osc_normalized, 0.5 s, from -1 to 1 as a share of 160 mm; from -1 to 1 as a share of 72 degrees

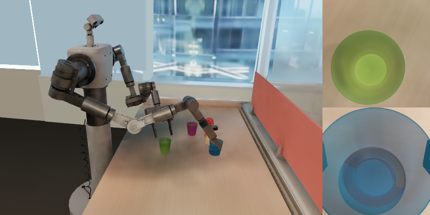R 758 -173 118, 55 12 -82, 22 -97 1, 77. L 446 -112 126, 26 -51 -82, -88 -48 1, 94. Camera 568 -1498 808, -9 93 -34, 100 10 0

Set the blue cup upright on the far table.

[0.008, 0.002, -0.068, 0.003, -0.003, 0.004, -0.28, 0.062, 0.035, -0.081, 0.001, -0.001, 0.005, -1.00]
